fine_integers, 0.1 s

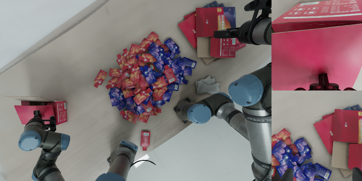R 294 -541 439, 40 -22 -89, -49 -87 0, 87. L 562 474 177, 44 26 -86, -76 61 -21, 1. Camera 302 -66 999, 4 -3 -100, -60 -80 0
29376,-54109,43894,28515,-7503,6837,8750,56181,47390,17653,-11887,23215,387,73

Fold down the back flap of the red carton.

29366,-54108,43875,28511,-7517,6828,8760,56812,46859,16135,-11877,23187,828,12
